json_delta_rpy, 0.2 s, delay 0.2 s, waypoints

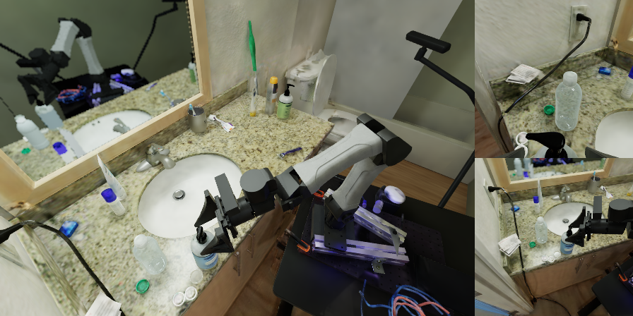R 378 262 140, 79 55 -27, 57 -82 0, 74. Camera 224 480 671, 20 -68 -70, -96 -28 0

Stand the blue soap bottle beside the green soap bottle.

{"arm": {"position": {"x": 0.5, "y": 0.0, "z": 0.6}, "rotation": {"roll": -0.1, "pitch": -0.1, "yaw": -0.6}, "grip": 0.38}}
